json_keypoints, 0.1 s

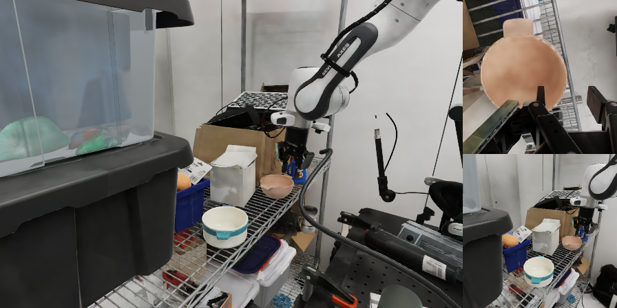R 584 -237 104, 9 -1 -100, -98 16 -9, 48. Camera 185 579 453, 60 -74 -30, -78 -63 0
{"arm": {"points": [573.3, -235.4, 223.3, 618.1, -242.6, 107.0, 550.8, -231.8, 100.6]}}

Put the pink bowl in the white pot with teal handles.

{"arm": {"points": [573.4, -237.7, 197.5, 618.5, -244.9, 81.4, 550.9, -234.0, 74.8]}}
